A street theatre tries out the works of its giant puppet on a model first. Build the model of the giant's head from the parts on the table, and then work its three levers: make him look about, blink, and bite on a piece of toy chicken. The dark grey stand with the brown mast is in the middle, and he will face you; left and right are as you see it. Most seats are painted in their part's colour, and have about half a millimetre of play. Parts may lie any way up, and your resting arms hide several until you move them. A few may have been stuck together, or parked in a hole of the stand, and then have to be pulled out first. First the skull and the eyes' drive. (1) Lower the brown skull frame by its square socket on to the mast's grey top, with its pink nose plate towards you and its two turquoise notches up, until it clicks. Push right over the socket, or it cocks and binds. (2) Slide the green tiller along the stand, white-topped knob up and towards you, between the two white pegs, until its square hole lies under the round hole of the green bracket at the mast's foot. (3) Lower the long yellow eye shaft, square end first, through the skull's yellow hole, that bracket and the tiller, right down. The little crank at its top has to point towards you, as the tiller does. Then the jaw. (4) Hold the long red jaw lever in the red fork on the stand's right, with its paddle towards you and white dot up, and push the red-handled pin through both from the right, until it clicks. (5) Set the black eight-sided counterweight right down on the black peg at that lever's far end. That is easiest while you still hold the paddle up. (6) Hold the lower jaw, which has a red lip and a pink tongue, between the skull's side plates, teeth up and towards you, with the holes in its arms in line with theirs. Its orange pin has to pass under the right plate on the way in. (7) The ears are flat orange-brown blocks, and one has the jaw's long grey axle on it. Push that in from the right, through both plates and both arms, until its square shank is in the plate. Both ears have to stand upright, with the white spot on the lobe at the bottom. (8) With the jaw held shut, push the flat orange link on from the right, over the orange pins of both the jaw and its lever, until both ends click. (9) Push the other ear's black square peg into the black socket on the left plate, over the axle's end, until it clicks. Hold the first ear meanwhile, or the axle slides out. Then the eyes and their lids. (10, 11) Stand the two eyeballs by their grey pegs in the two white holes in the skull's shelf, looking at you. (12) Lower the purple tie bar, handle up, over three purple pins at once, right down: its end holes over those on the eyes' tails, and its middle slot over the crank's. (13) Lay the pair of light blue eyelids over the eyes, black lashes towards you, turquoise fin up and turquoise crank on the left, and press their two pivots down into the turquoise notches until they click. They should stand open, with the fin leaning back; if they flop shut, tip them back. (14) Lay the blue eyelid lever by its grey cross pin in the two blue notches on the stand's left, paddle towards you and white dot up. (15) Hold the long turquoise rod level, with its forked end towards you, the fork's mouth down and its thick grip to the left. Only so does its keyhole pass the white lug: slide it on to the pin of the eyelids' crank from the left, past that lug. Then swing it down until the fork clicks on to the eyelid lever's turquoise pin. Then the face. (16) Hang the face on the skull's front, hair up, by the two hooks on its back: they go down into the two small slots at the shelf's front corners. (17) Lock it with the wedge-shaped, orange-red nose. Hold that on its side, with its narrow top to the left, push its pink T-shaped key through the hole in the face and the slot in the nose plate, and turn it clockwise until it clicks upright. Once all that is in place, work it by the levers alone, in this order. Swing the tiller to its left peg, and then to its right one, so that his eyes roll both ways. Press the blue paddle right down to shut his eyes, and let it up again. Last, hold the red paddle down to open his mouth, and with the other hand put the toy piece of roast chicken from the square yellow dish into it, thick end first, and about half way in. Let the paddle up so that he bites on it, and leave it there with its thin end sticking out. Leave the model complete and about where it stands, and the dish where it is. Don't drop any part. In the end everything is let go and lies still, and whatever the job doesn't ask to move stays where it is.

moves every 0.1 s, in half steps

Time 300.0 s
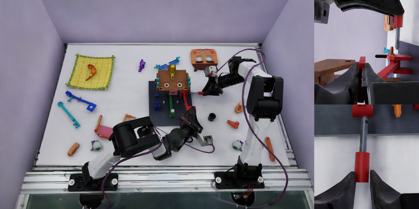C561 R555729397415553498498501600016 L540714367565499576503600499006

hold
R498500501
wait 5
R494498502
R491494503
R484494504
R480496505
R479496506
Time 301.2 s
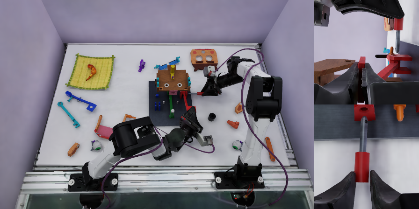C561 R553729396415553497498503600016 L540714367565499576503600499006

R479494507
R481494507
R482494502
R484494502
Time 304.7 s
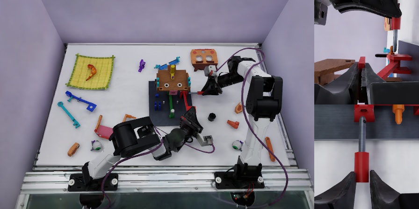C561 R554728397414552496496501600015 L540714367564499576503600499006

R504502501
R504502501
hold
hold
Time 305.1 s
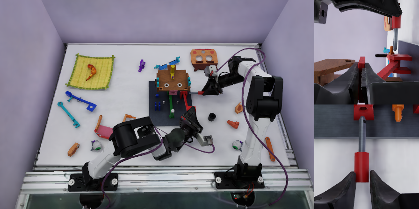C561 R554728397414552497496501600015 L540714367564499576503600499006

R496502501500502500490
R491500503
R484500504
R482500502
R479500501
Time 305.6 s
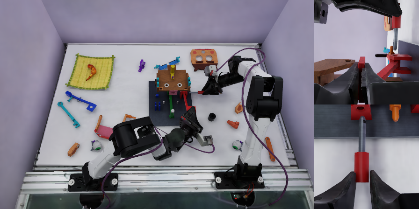C561 R554729397414552498497500600015 L540714367564499576503600499006

R476500498
R473500495
R473500490
R480498490
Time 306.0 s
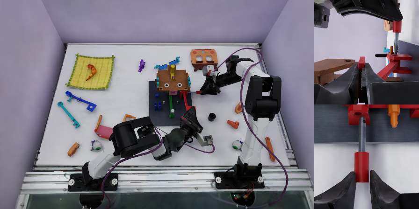C561 R552729398414552498497500600015 L540714367564499576503600499006

R484496491
R500500500
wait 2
R495498498
R499498496
R501496496
R502494493
R500492489
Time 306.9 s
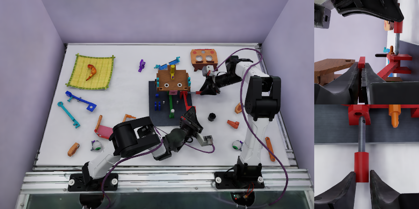C561 R552730398414552497497501600015 L540714367564499577503600499006

R500492489
R500492489
R500492489
R500492489
R501490491
R501488496
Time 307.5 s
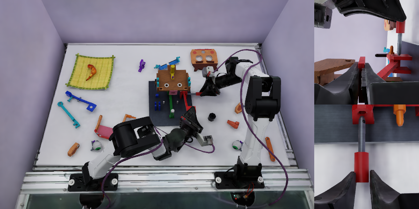C561 R552730397414552497497502600015 L540714367564499577503600499006

R499486498
R500488500
R500494500
hold
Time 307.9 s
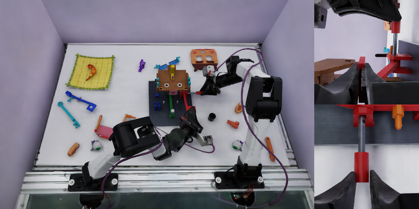C561 R551728396414552498497500600015 L540714367564499577503600499006

R502504499
R502504499
R502504499
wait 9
R494504502
R491506505
R486506503
R482506502499498498490
R482506502
R485504505
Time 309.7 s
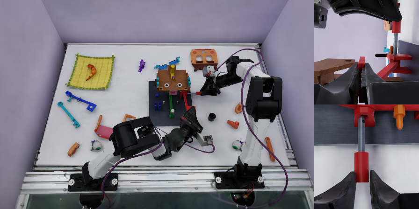C561 R551728396414552497497500600015 L540714367564499577503600499006

R487504505
R489504504
R489504504
R489504504
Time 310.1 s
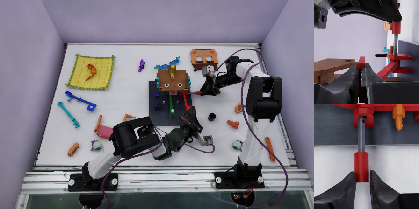C561 R551728397414552498497500600015 L540714367564499577503600499006

R489504504
R492504503
R497502499
R502502499
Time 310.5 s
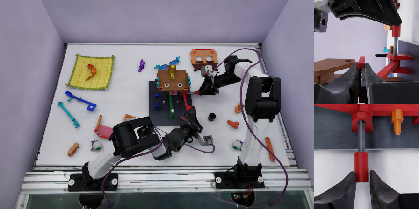C561 R550729397415552497497500600015 L540714367564499577503600499006

hold
R496502499
R489502500
R485502499
R480502499
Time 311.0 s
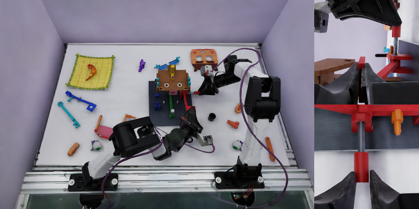C561 R549729397415552498498502600015 L539714367564499577503600499006

R476502498
R477498495503498501490
R500500500500500500490
R500500500 L500500500
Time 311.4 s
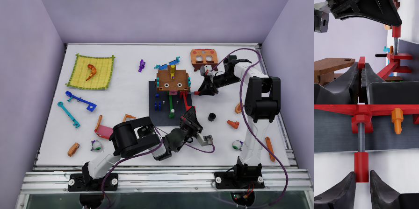C561 R549729397415552498500503600015 L539714367564499577503600499006

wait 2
R492500503
R488500502504498501490
R482500502506496500490
R477500502508496499490
R479500501508496499490
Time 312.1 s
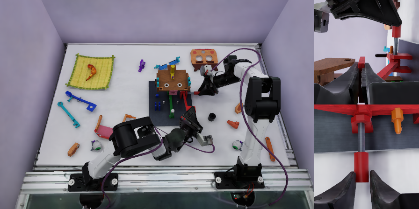C561 R549729397415552498500504600015 L539714367564499577503600499006

R500500500500500500490
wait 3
R492498503505496502490
R488494502510492503490
R484492502508492506490
R478490499509492507490
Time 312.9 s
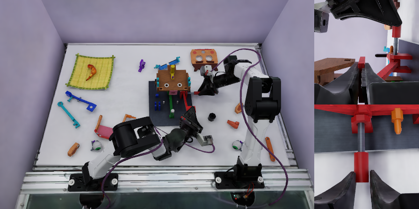C561 R549729397415552499500502600015 L539714367564499577503600499006

R476490498507492508490
R474488499505492509490
R473488497505492509490
R471488497505494509490
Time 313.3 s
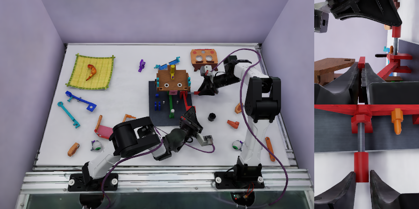C561 R549729397415552499499502600015 L539714367564499577503600499006

R478490499505494507490
R483494500506496504490
R487496500505496502490
R492498503504496501490
R492500501
R491498503
R491498503
R491498503
R491498503
R491498503
R492498503
R492498503
R492498503 L499498498
R492498503 L497498499
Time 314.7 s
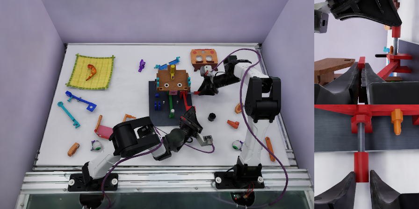C561 R549729397415552498499501600015 L539714367564499577503600499006

R492498501 L497498497
R492498501 L495496498
R492498503 L495496498
R494498502 L493494498
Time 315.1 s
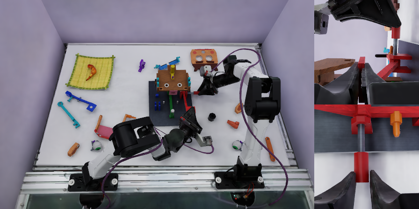C561 R549729397415552498498500600015 L539714366565498576503600500006

R494498502 L493494498
R496500501 L491494499
L500500500500500500496
hold
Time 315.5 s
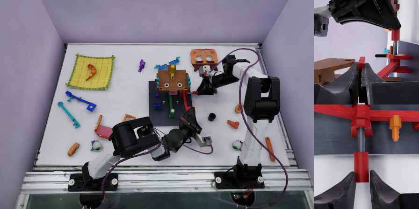C561 R548729397415552498497499600015 L539714366566498575503600500006

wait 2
L499498498
hold
L497498499
L497498497
L495496498
L494496496
L492496496
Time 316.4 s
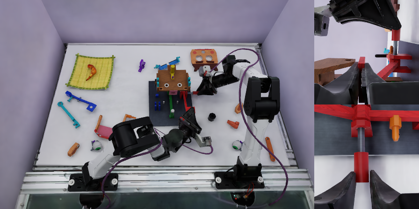C561 R548729397414552498497500600015 L539714366566498575503600500006

L500500500
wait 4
R505500502502500499490
R505498502
R505500502
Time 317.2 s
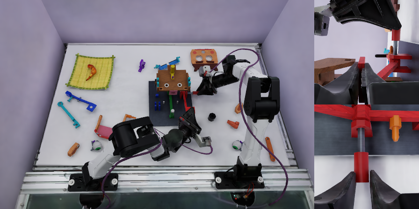C561 R547729397414552498497499600015 L539714366566498575503600500006

R503500501
hold
L503502501499498503496
L503504503498494505496
L508500504499494504496
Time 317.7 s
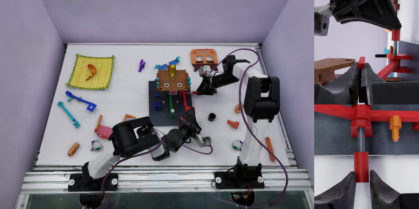C561 R548729397414552498497499600015 L539714366566498575503600500006

L510498503499494503496
L507498502499494503496
L505498502
hold
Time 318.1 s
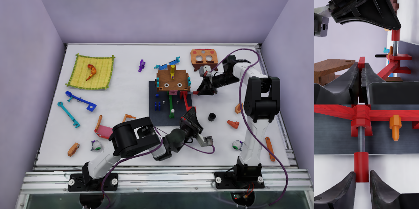C561 R548729397414552498497499600015 L540714366565499576502600499006

hold
R496498501
R492498501
R489498500
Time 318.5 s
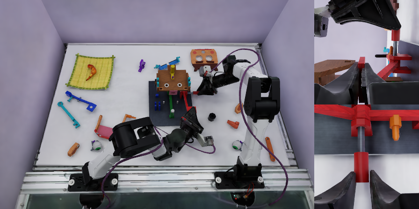C561 R548729397414552498497499600015 L540714366564500577501600499006

R485498499499500498490
R485498499
R486498497
R486498497
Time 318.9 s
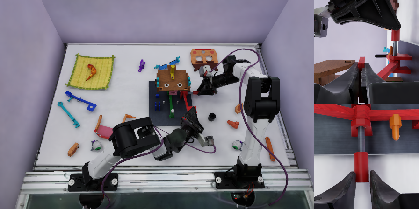C561 R548729397414552498497500600015 L540714366564500577501600499006

R487498498
R487498498
R487498498
R487498498
R489498498
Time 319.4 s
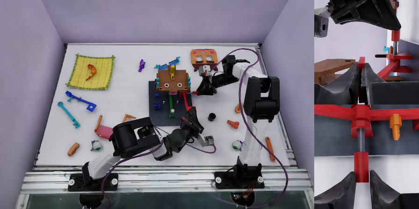C561 R547729397414552498498501600015 L540714366563500577501600499006

R491498499
R493498498
R504498499
R510498499
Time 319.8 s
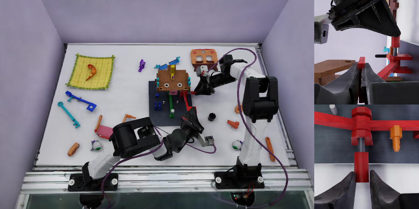C561 R545729397414552497496500600015 L540714366564500577501600499006

R510498499
R510498499
R510500499
R510498499
R506498498
R506498498
R506498498
R506498498
R506498498
R504500499
R504500499
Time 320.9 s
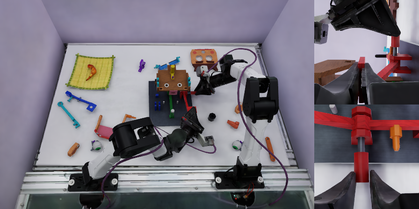C561 R545729397415552497496499600015 L540714366564500577501600499006

hold
hold
L498500501500500500514
L498500501500500500505
hold
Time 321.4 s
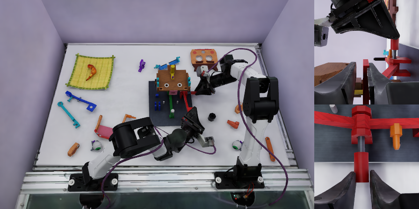C561 R545728397415552497496499600015 L541714366566500575502600499013

L491500503500496500495
L489500506500494500500
L487500507500494500500
L489500506500494500500
L491500503
L492500503
L492500503
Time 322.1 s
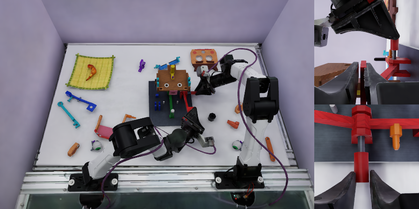C561 R545728397415552497496499600015 L541714366566500576502600499010

L492500503
L496500499
hold
R495500498498502501490
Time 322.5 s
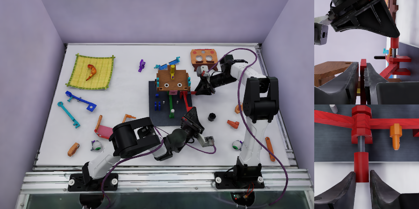C561 R545728397415552497496499600015 L541714366565500576502600499010

R492500496
R486500497
R480500497
R476500498
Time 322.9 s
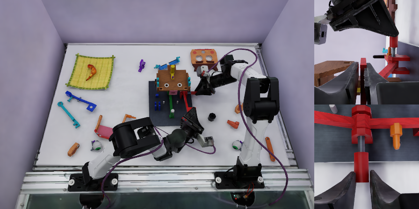C561 R545729397415552498498500600015 L540714366565500576501600499010

R471500497498500501490
R470500498
R466500500
R468500499
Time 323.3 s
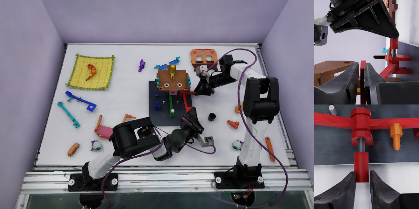C561 R544729397415553499500502600015 L540714366565500576501600499010

R472500499
R472500499
R475500501
R475500501503496503490
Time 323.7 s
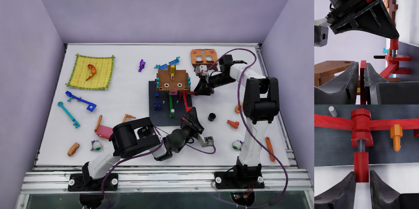C561 R544729397415553499500502600015 L540714366565500576502600499010

R475500501503496503490
R477500500
R500500500500500500490
hold
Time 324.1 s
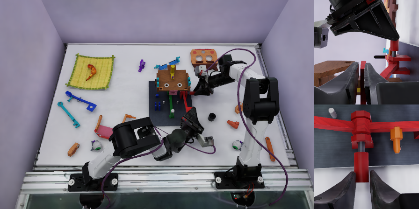C561 R543728397415553499500502600015 L540714366565500576502600499010

hold
hold
R492500501
R485500501503496501490
R482500502
R477500500503494503490
R500500500500500500490
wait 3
R493498498501496504490
R487496498503492508490
R482494498503492508490
R476492498503492509490
R473490497502492512490
R470488498502492512490
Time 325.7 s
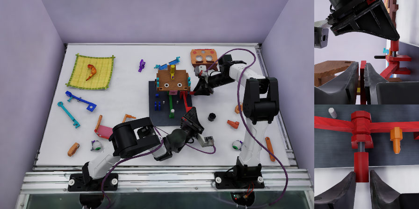C561 R543728397415553499499501600015 L540714366565500576502600499010

R470488498502492512490
R471490497502492512490
R484492497499496509490
R491496499498498507490
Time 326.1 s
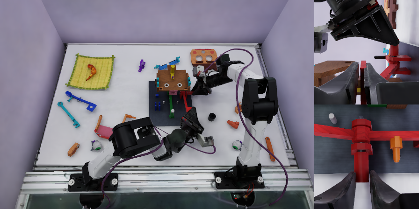C561 R541728397415553498497499600015 L540714366565500576502600499010

R498498501498500505490
R503500501497500503490
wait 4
R494498500
R487496498498498507490
R482494496499498509490
R477492495497496510490
R475490494498496511490
R473488495498496511490
R470488494498496511490
R470490494498496511490
R477492495497498510490
R484494497496500508490
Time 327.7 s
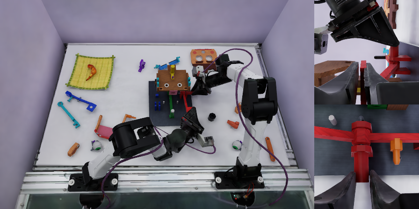C561 R540728397415553498497499600015 L540714366565500576502600499010

R489498500498500505490
R492500501497502503490
R492500501
R492500501
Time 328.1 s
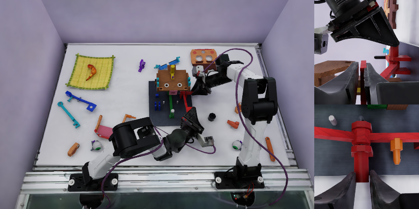C561 R540728397415553498497500600015 L540714366565500576502600499010

R492500501
R492500501
R492500501
R492500501
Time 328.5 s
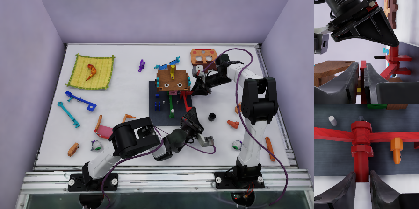C561 R540728397415553498498501600015 L540714366565500576502600499010

R493500498
R493500498
R493500498
R497500499
R502502499500500500490
R500500500
hold
R503500501
R504500501
R507500502
R507500502
R507500502
R508500504502500499518
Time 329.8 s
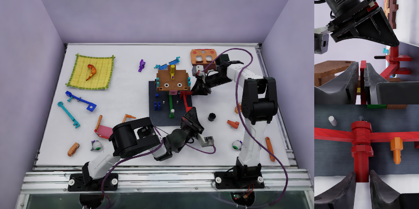C561 R540728397415553498499502600015 L540714366565500576502600499010

R508500504502500499518
R506500504502500499517
R510504505
R513506506
